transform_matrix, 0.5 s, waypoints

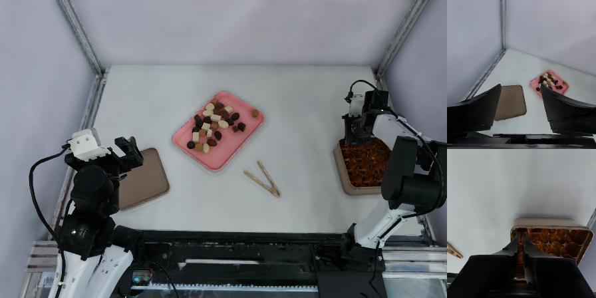R 371 -359 68, 47 6 -88, 9 -100 -1, 0. L 213 324 297, 97 22 -7, 23 -95 21, 90. Camera -178 35 946, 51 2 -86, 2 -100 -1
right matrix: 0.875 0.090 0.475 0.371 0.072 -0.996 0.056 -0.359 0.478 -0.015 -0.878 0.068; gripper: 0.000
left matrix: 0.019 0.229 0.973 0.213 0.221 -0.950 0.219 0.324 0.975 0.211 -0.069 0.297; gripper: 0.090

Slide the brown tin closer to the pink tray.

right matrix: 0.872 0.091 0.481 0.431 0.074 -0.996 0.054 -0.344 0.484 -0.011 -0.875 0.062
